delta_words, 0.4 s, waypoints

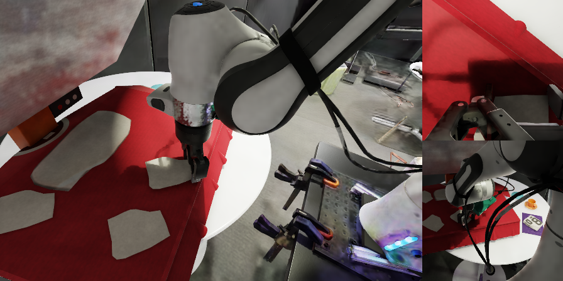R -9 409 327, 0 100 0, 35 0 -94, 62. Camera 526, 7 69 72, 100 -10 0

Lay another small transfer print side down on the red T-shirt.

R left 4 down 6 away 3 tipaway 0 close 10
